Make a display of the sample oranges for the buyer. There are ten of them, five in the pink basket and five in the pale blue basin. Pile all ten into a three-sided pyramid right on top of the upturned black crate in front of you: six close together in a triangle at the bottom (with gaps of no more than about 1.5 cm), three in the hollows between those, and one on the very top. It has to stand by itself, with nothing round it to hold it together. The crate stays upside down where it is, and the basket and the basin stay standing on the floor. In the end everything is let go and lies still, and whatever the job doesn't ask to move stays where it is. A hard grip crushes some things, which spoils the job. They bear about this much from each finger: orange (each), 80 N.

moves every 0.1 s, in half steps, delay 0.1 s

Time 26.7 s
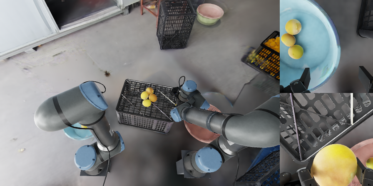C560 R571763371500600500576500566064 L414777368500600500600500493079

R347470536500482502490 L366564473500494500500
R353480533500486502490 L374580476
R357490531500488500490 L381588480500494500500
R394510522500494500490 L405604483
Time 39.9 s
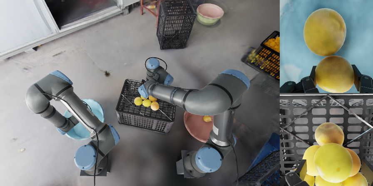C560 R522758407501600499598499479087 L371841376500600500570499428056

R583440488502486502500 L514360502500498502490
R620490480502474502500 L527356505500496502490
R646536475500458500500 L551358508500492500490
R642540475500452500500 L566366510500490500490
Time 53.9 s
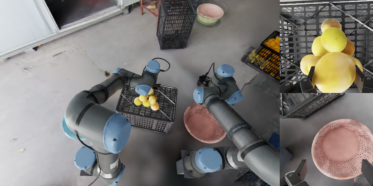C560 R610729371500600500567500574087 L519738395500599514598503480062

L500552500
L500546500
L500540500
L498528498
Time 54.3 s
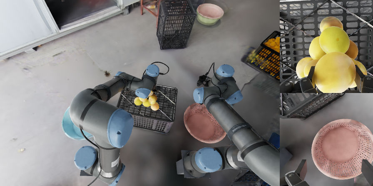C560 R610729371500600500567500574087 L519746396500599514598503480062

L498522498
L500512498500500500526
L500508500500500500526
L500504500500500500526
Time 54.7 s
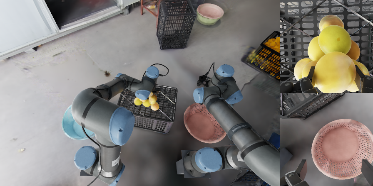C560 R610729371500600500567500574087 L519750395500599514598503480062

L500504498500500500520
L500504498500500500508
hold
hold
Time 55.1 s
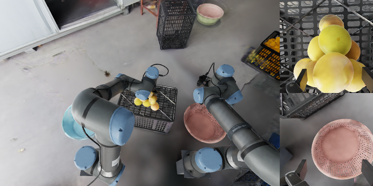C560 R610729371500600500567500574087 L519750395500599514598503480087

hold
L500476496
L499452494
L493406489
L488380485
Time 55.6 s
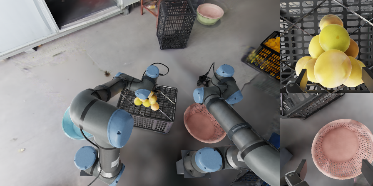C560 R610729371500600500567500574087 L519747395499599513598503480087

L448374484
L412388486
L380418488
L376440488
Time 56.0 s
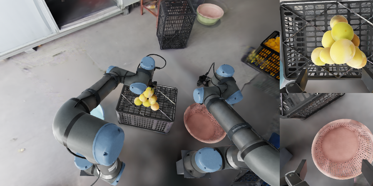C560 R610729371500600500567500574087 L508724392500599514598503480087

L392466492
L417476496
L458490499
L482494498
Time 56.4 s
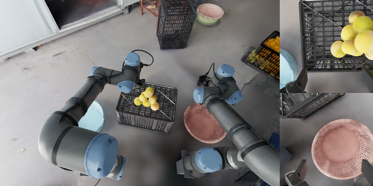C560 R610729371500600500567500574087 L492718391500599514598503480087

hold
hold
hold
hold
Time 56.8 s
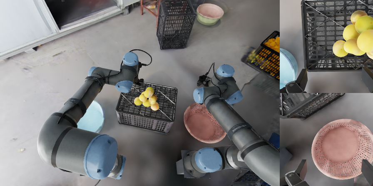C560 R610729371500600500567500574087 L489718390500599514598503480087

hold
hold
hold
hold
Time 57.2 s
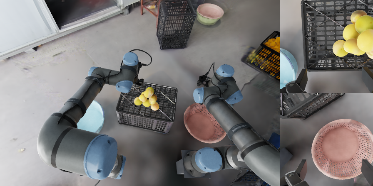C560 R610729371500600500567500574087 L489717390500599514598503480087

hold
hold
hold
hold
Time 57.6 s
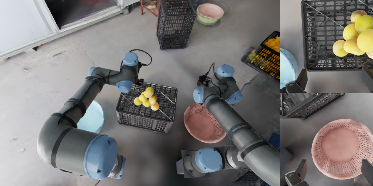C560 R610729371500600500567500574087 L489717390500599514598503480087

done
